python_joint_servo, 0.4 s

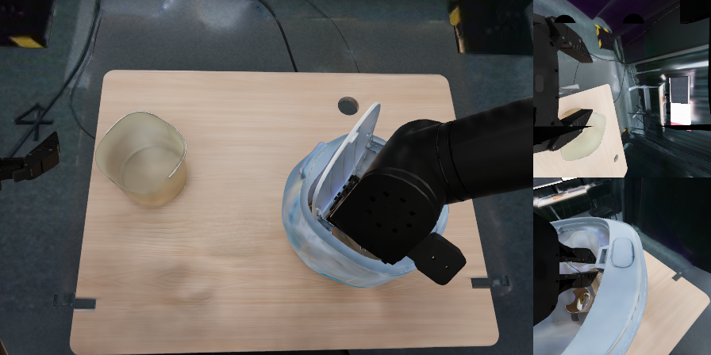R joints -125 -26 147 -126 44 -31 63, 389 -216 151, 47 -29 -83, -64 53 -55, 20. L joints -1 11 22 -132 -27 66 -61, 487 350 196, 79 -20 -58, -26 -97 -2, 108. Camera 162 4 838, 34 -6 -94, -2 -100 5
right.servo_j([-2.178, -0.455, 2.559, -2.204, 0.771, -0.545, 1.093])
right.gripper.move(0.020)
left.servo_j([-0.011, 0.188, 0.392, -2.306, -0.466, 1.159, -1.073])
left.gripper.move(0.108)

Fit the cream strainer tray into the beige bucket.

right.servo_j([-2.177, -0.518, 2.583, -2.234, 0.862, -0.521, 1.059])
